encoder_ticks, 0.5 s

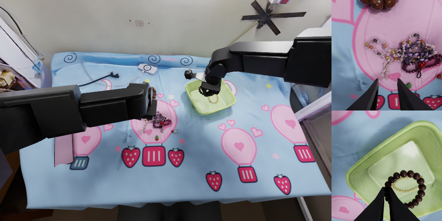R joints -69 26 103 -67 -67 27 59, 589 -150 89, -2 1 -100, 96 -26 -2, 7. L joints 48 -24 -86 94 72 68 -66, 488 110 61, 0 3 -100, -5 -100 -3, 29. Torso joints 60. Base. Camera 220 25 599, 49 0 -87, 0 -100 0
1259,2348,3223,1290,1286,2355,2722,7,2595,1771,1067,3117,2871,2817,1292,29,60,0,0,2048

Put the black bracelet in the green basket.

1250,2340,3223,1351,1288,2395,2709,0,2555,1804,1067,3171,2853,2929,1308,30,60,0,0,2048
